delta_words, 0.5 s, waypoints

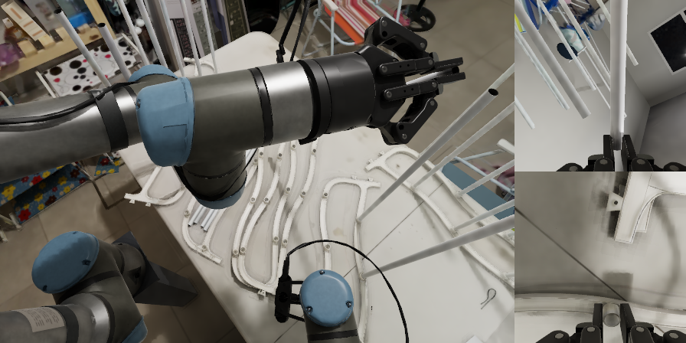R 142 746 13, 14 99 -2, 15 0 99, 18. L 206 227 237, 96 7 29, -21 -52 83, 11. Camera 774, -1 89 46, 100 1 0

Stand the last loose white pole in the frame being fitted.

R right 0 close 17 L left 18 up 12 away 74 tipnear 22 ccw 17 tipright 22 close 11
